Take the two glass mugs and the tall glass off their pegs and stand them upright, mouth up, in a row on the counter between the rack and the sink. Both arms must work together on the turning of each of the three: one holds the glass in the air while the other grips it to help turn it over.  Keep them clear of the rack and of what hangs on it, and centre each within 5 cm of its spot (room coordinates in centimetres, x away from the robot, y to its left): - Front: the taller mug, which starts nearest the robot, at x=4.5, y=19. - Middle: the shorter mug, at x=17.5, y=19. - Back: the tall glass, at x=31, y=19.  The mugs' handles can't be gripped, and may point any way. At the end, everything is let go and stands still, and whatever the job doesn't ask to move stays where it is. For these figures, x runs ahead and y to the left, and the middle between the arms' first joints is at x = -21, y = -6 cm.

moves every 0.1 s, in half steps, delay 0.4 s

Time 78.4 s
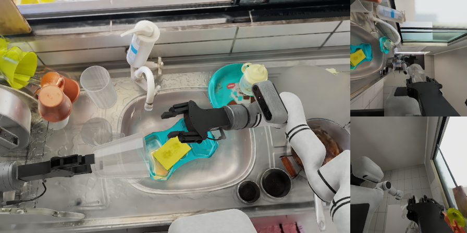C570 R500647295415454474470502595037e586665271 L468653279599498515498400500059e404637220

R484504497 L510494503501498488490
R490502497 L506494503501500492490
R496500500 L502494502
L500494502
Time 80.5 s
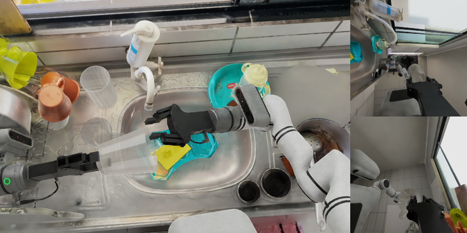C570 R492647294415454474470502595028e581665271 L471652280598485517486401498059e407644221

R487498493
R492500495500498500472
R498500496500498500472e501494506
R500500498500500500483
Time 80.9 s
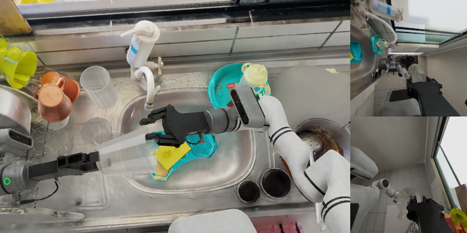C570 R490647293415454474470502595028e580666271 L471652280598485517486401498059e407644221

R500500500500500500493
R500500498500500500493
R500500498500500500493
hold
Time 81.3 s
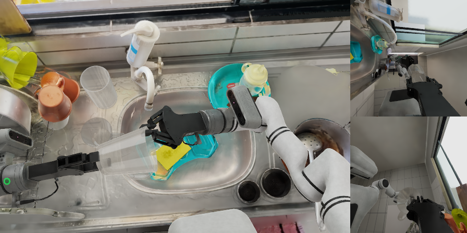C570 R488647293415454474469503595007e579665271 L471652280598485517486401498059e407644221

hold
hold
hold
L500502500500498500514
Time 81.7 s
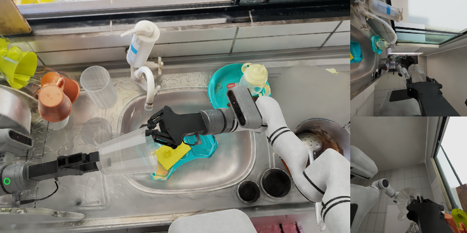C570 R488647293415454474469503595007e580665271 L471652280598485517486401498059e407644221

hold
hold
hold
hold
